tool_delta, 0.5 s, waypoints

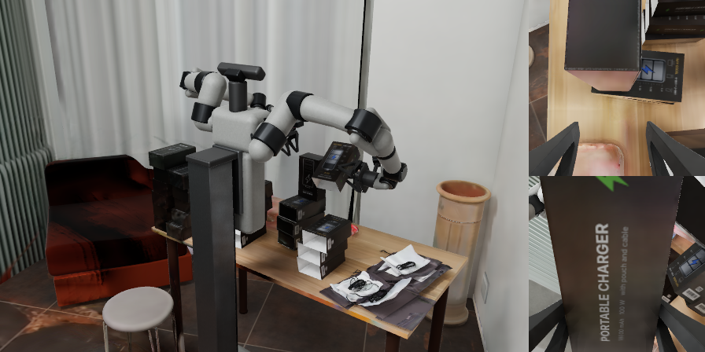R 287 595 1664, -77 1 64, 37 82 44, 62. L 117 602 1949, 44 84 -32, -64 4 -77, 53. Camera 969, 0 34 94, 100 0 0

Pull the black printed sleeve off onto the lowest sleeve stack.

R439513470501499530496 L539502475502474502488
